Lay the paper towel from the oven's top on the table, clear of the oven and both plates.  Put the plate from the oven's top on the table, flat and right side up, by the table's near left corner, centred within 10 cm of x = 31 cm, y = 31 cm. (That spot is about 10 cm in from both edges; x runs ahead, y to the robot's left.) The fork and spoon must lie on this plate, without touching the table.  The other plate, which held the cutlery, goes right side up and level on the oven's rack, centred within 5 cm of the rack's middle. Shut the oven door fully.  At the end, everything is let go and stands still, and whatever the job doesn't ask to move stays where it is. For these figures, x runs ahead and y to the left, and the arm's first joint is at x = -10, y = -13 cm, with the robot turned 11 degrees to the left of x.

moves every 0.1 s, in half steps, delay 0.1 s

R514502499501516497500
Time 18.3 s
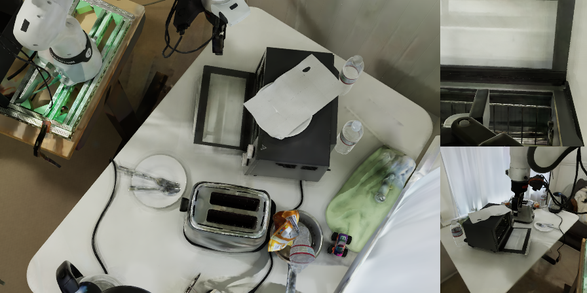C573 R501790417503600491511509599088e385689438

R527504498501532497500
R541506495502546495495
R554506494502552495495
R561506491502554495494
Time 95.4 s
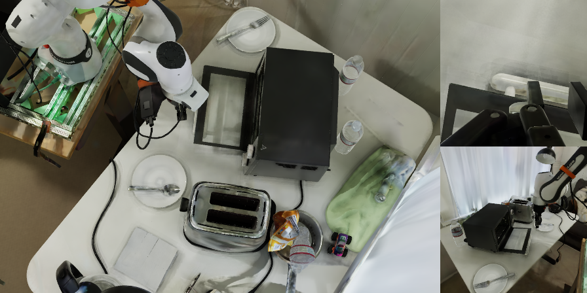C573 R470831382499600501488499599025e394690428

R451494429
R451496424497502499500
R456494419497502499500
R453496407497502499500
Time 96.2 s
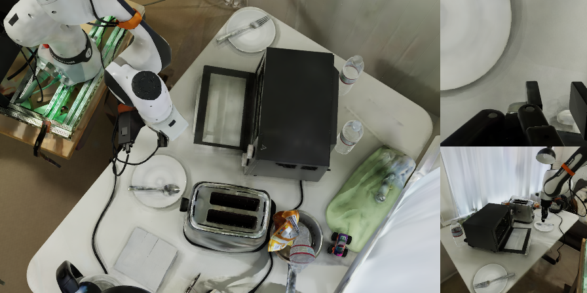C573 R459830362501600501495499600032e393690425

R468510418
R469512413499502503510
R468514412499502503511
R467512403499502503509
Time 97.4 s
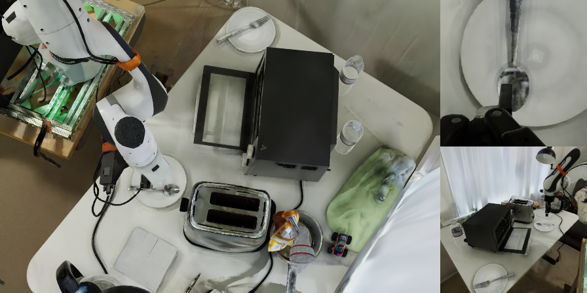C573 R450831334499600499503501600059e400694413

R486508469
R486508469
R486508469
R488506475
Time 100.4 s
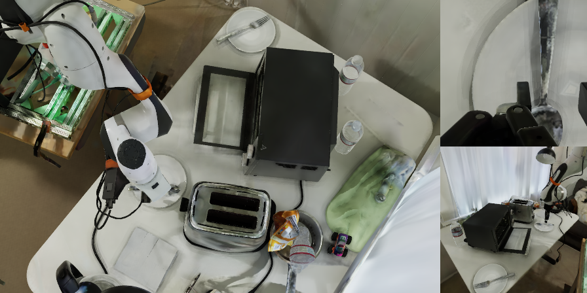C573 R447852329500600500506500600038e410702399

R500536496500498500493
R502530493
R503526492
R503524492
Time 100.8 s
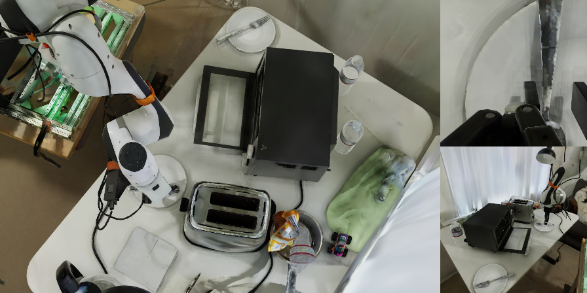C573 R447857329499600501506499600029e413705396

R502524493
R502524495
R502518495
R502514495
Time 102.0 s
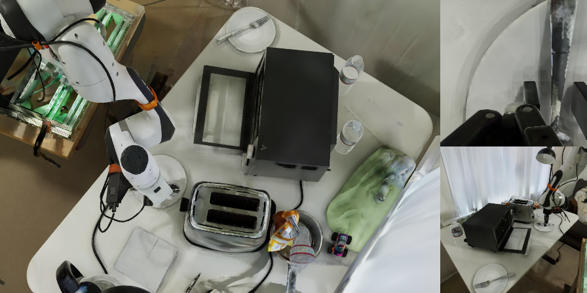C573 R447861328500600500505500600029e414707394

R500500500500500500470
R500498500500500500470
R501498502500500500473
R501498502500500500483
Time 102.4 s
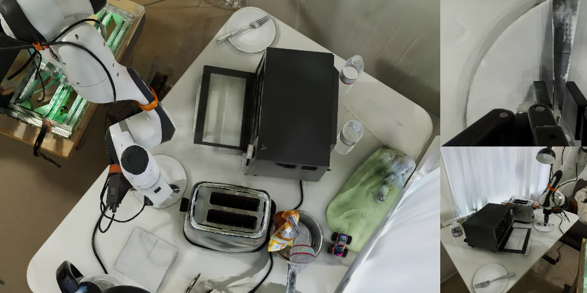C573 R447861328500600500505500600012e415707393

R499498503500500500492
R499498503500502500493
R499498503500502500493
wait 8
R499470503
R499442503
R502420523
R500408545
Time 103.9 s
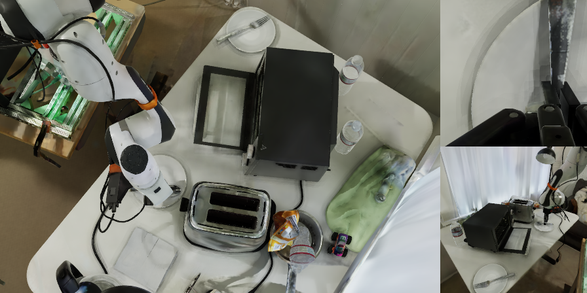C573 R448858327501600500506500600007e413706395

R500416573
R499428592
R499442603
R498448606
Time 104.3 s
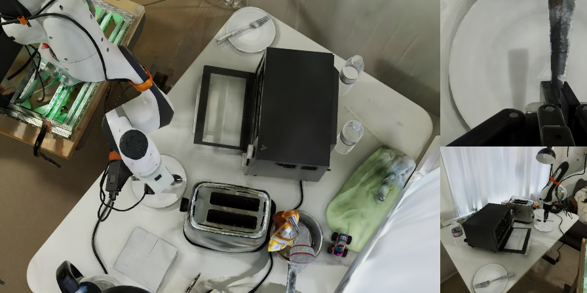C573 R451848335502600500506500600007e408699404

R497452604
R497452602
R493462576
R494446578500496504493
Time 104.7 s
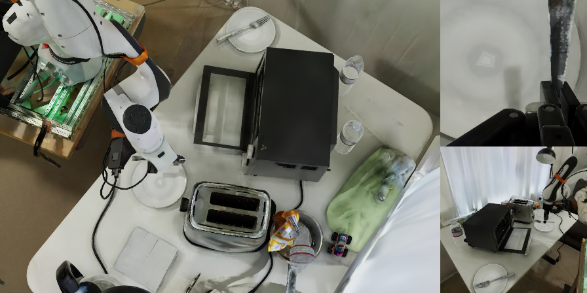C573 R453842349501600500506500600007e402694413

R494432584500494504493
R507424590499490503493
R517424594499486503493
R528444594499486503493
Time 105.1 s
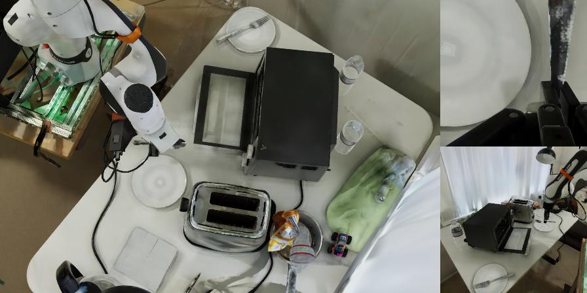C573 R454835360501600500504500600007e395691422

R532468593499486503493
R535486591500488504493
R522496567500492504493
R525498565500492504493
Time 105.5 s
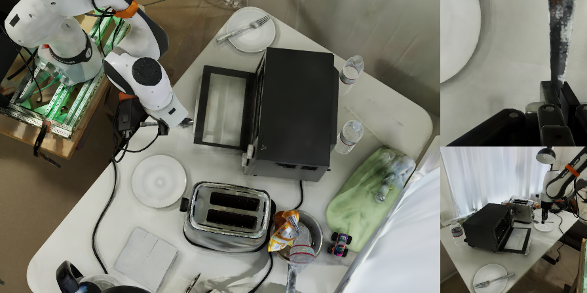C573 R460830373502600500497500600007e390689429

R530498568500490504493
R539498577500490504493
R530498561499492503493
R532498565501492502493
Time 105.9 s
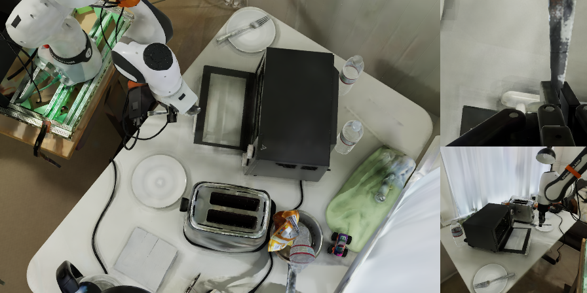C573 R466831382501600500493500600007e390689431

R535498568501492502493
R543500578501490502493
R533500564501492502493
R537500567501492502493
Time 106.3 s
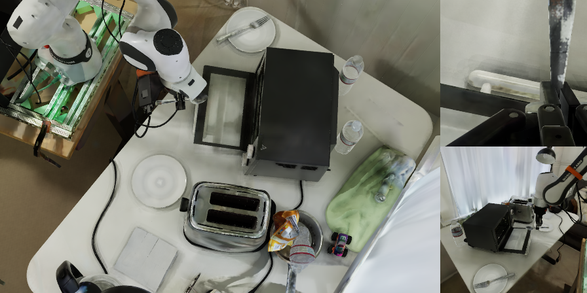C573 R471831392501600500488500599007e391689432

R541502568501492502493
R549504577501492502493
R541504561501494502493
R546504564501494502493
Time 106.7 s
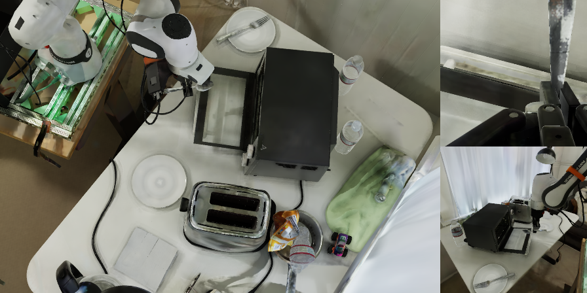C573 R476831402501600499484501599007e392689433

R551506566503492501493
R560508578503492501493
R549508560503494501493
R552510563501492502493
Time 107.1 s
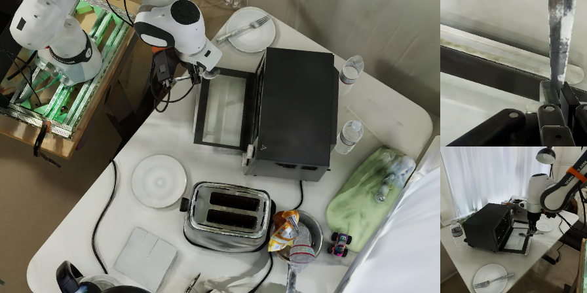C573 R481831412501600499480501598007e394689434

R556510566501492502493
R562510577501490502493
R552510561501492502493
R554512561501492502493
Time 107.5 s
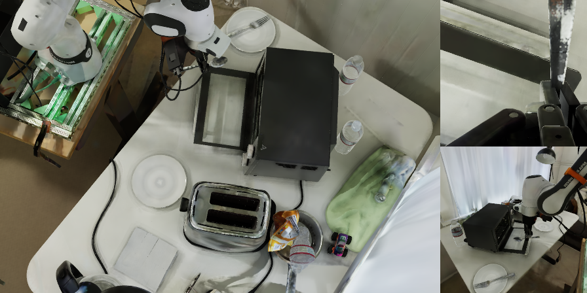C573 R487831422501600500476501597007e398690434

R558514561500492504493
R567516568499490503493
R574520574499488503493
R576524576500488504493
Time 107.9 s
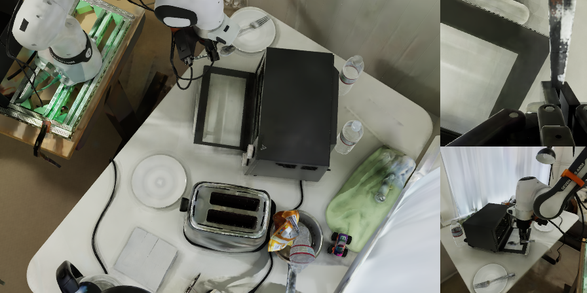C573 R494832431502600500472500596007e403691434

R578526575500488504493
R581530571500488504493
R582534569498488505493
R584536566498488505493
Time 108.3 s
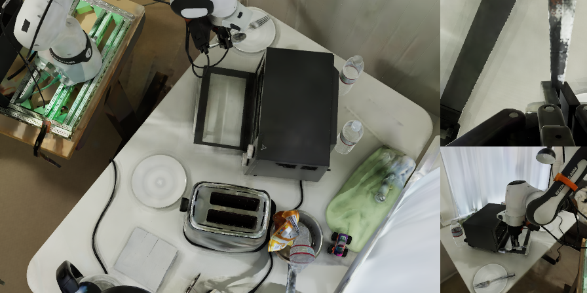C573 R503834442502600501466500594007e412694433

R563528546498490505493
R565530546498492505493
R567530545496490506493
R575532555496490506493
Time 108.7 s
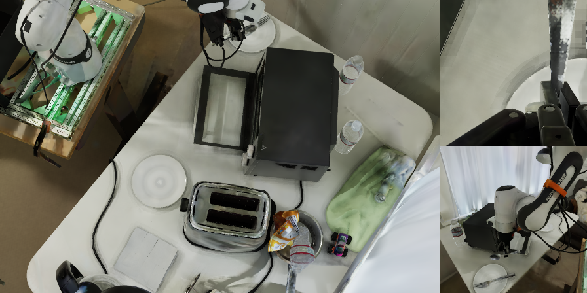C573 R512838451502600502462499592007e422698432

R576548557496490506493
R572564554496490506493
R558564540496492506493
R545572523494496507493
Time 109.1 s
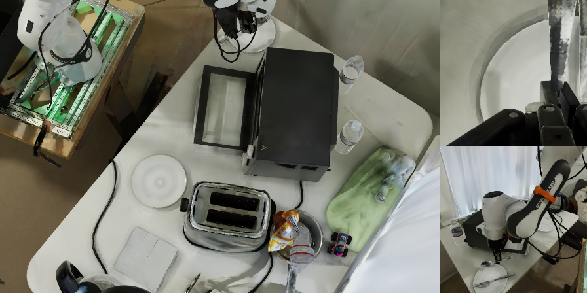C573 R521842460502600502458499591007e431704432

R536568510493498505493
R529564502493498503493
R526556501494498502493
R523544500494498500493
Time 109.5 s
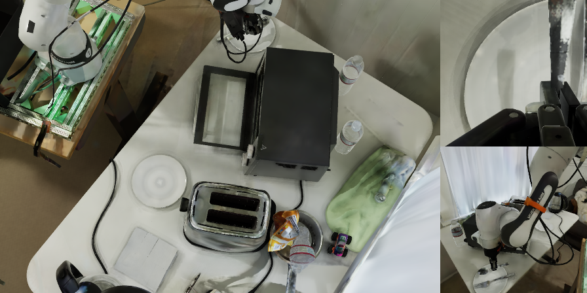C573 R524851463500600502457498590007e439710432

R523538498
R520534497493500498493
R518534495495500498493
R515532494495498498493
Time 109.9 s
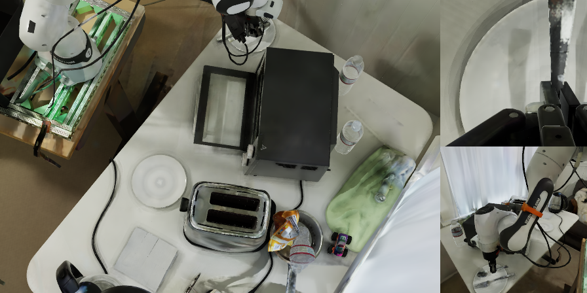C573 R525855463499600502457497590007e442713432

R515534494495498498493
R515532494493498498493
R515528494493498498493
R515520494494498500493
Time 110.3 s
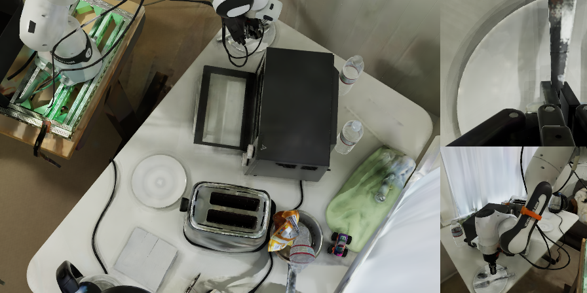C573 R525858463499600502457497590007e443714433

R515516494496498500493
R514512492495498498493
R512512493493498498493
R510512494494498500493
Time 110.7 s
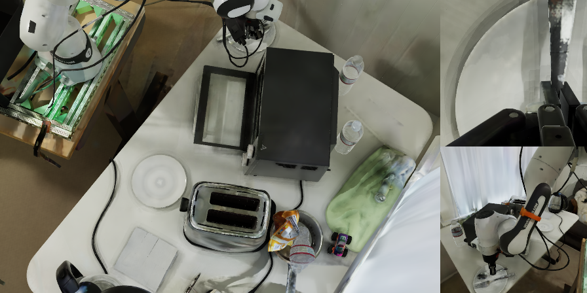C573 R526859463499600502457498590007e444715433

R509512496
R507508497
R503506497
hold
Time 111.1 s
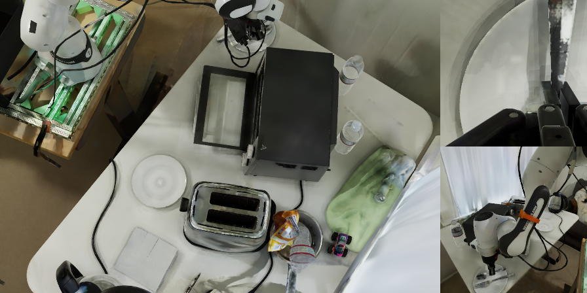C573 R527860463500600500456500590007e445717434

R497498497
R495496498
R496496500
R496496500
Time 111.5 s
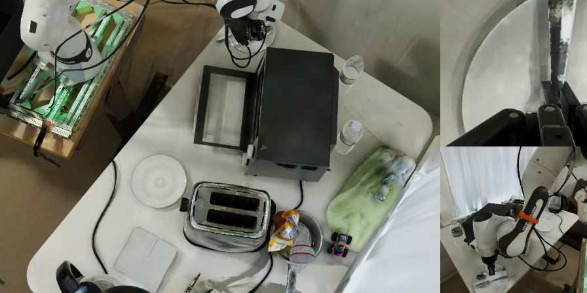C573 R527861463500600500456500590007e446717434

R498496501
R498496501
R498496501
R498496501
R498496501
R498496501
R498496501
R497496499
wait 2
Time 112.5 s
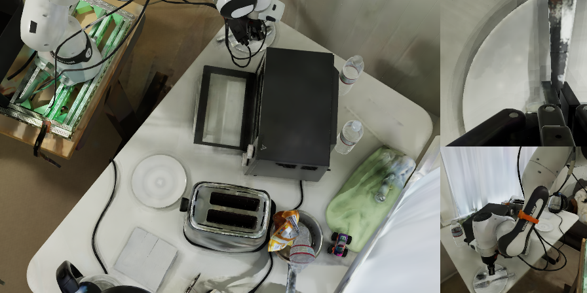C573 R527860463499600500456500590007e445717434

hold
hold
hold
R496500501502500499515
R496500501502500499515
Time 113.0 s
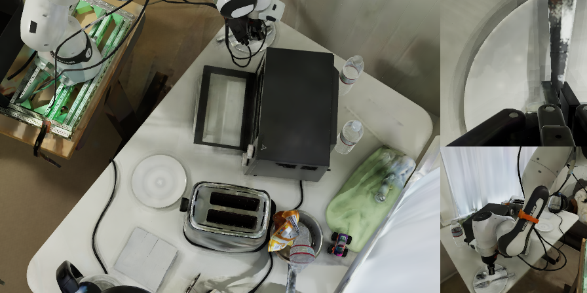C573 R527860463499600499456500590007e445717434

R496500501502500499514
R498500501502500499505
hold
hold
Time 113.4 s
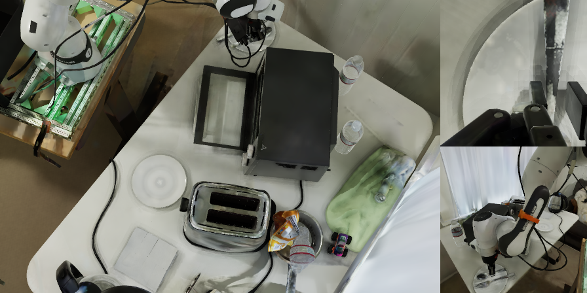C573 R527860462499600499456500590021e445717434

hold
hold
hold
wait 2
R500474500
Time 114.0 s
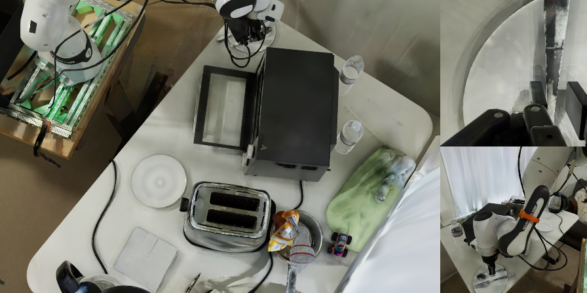C573 R527860462499600500456500590021e445716433

R497444497
R475424475506508498500
R451412450510514498500
R430422431512518498500
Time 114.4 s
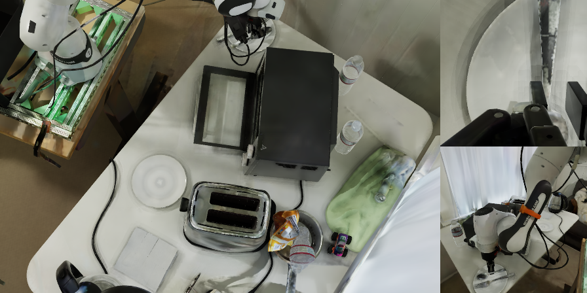C573 R527854462501600503459498591021e441713432

R423432423514518497500
R420442426513518495500
R437460449509512496500
R441464452509512496500
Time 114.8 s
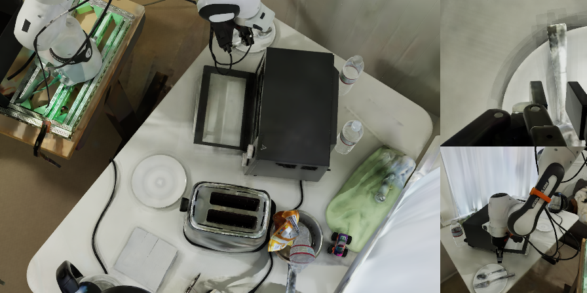C573 R518844452503599510470491595021e430703428

R443464453511514496500
R440460444515516494500
R454468453509510495500
R453468445509510495500
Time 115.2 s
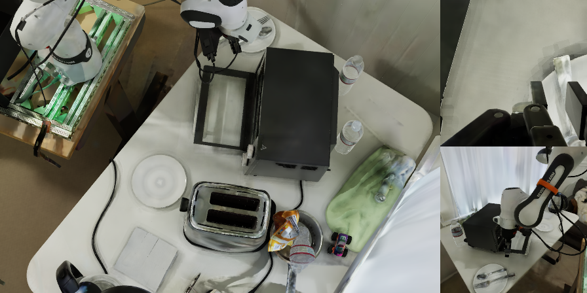C573 R510840444505599516479485597021e421698427

R453470445510512494500
R448468437512516493500
R462474451508510493500
R460476447508512493500
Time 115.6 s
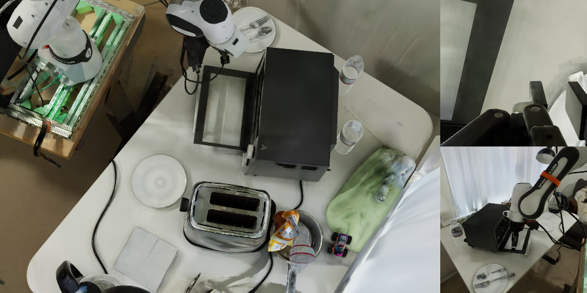C573 R503837435509597522487480597021e413694428

R458478448510512494500
R452478437514516492500
R463480450511510496500
R462482446511510496500
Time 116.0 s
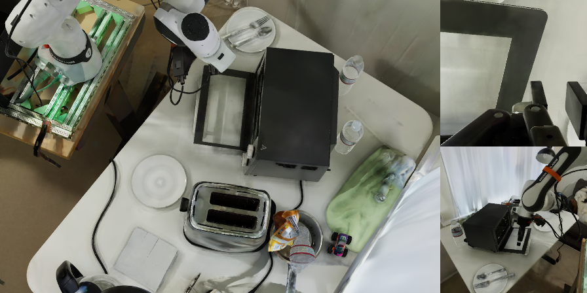C573 R496835426515596525496475597021e406692430

R461482444514512497500
R456482436518514495500
R467484448514510497500
R466484445515510494500
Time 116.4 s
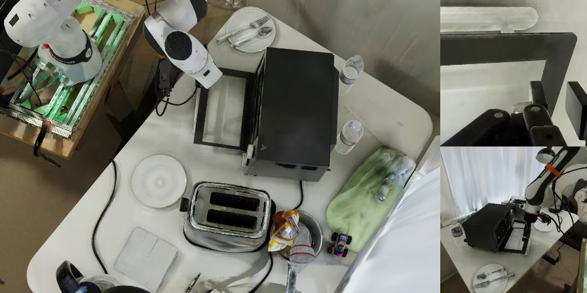C573 R490835417518594529504470595021e402691430

R466484445517512494500
R460484436519514493500
R472484449515510494500
R471482447514510492500
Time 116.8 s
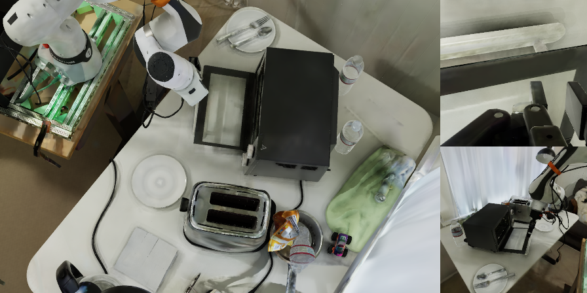C573 R483834407522592533511464593021e400691429

R470482445516512492500
R464482435518514491500
R473484448516510492500
R472484444516512492500
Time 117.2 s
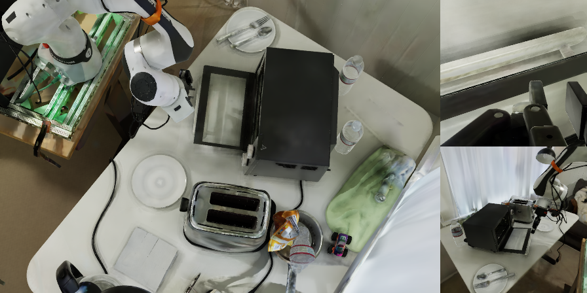C573 R477834397527589536518459589021e398690427

R473484442516512492500
R469484431518516491500
R480484443516510492500
R480486437515512490500
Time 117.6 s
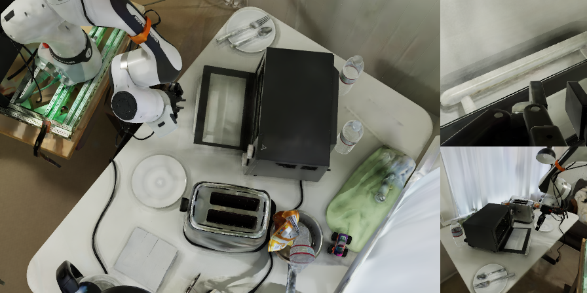C573 R470833389532586539525453584021e396690425

R480490431518512491500
R473494420520516490500
R483496434516510492500
R479502429516510492500
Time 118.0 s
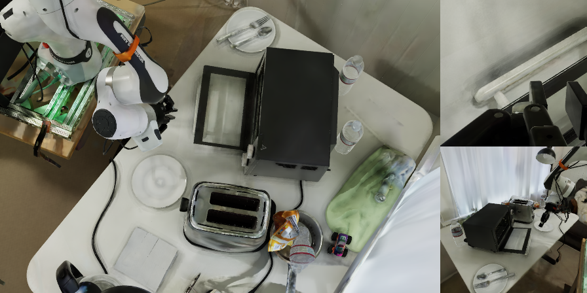C573 R464832380538583541532447578021e395691422

R477504425516512492500
R471504415519514493500
R479504429516510492500
R475506424516510492500
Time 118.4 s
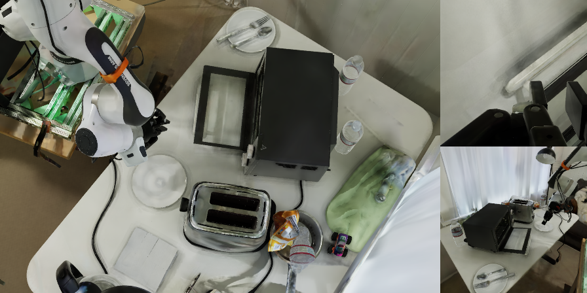C573 R458832371544579542537441572021e395692416

R472510421517510494500
R464510413519514493500
R472510427514510492500
R469514424514510492500
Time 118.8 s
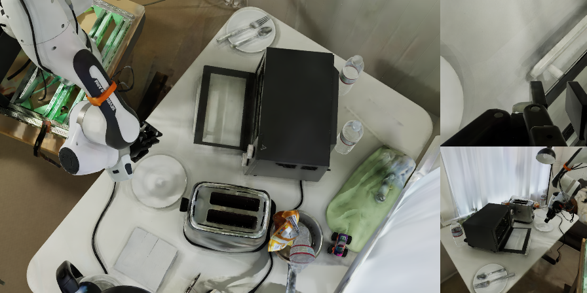C573 R453832361550575543542435564021e396694409

R467516421516510492500
R463516411519514493500
R473514425514510492500
R470518422514512492500
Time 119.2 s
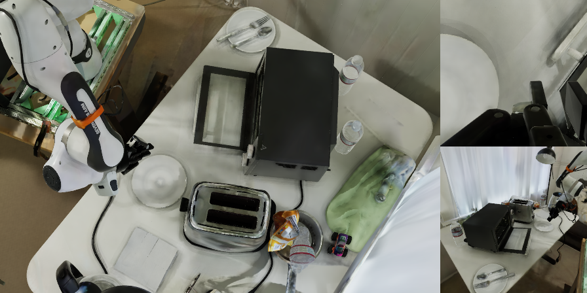C573 R446834352555571543545431556021e396697402

R469518420516512492500
R461520410518514491500
R470516424514512492500
R467520421515514494500
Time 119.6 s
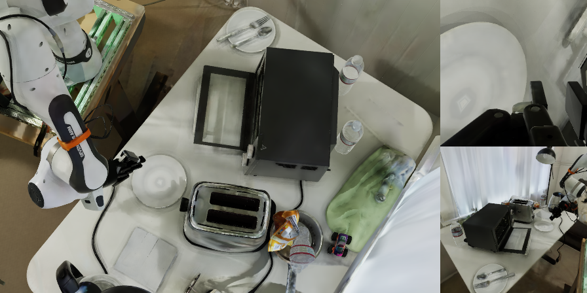C573 R441836343561567543548426548021e395701394

R466520417517514494500
R461520410519516493500
R469518424518514495500
R470528428518512495500
